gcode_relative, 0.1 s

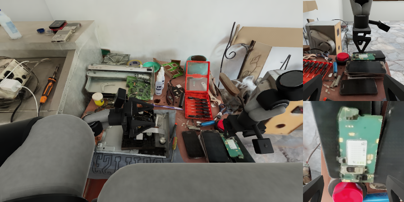R 328 -273 88, 0 -5 -100, -6 100 -5, 69. L 341 55 196, 6 -100 0, -100 -6 -1, 70. Base. Camera 61 60 556, 69 -1 -72, -1 -100 1

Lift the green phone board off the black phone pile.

T1 G91 G1 X-6.4 Y1.4 Z0.1 A-0.2 B0.1 C0.2 S69.6
T2 G91 G1 X0.0 Y0.0 Z0.0 A0.0 B0.0 C0.0 S72.4
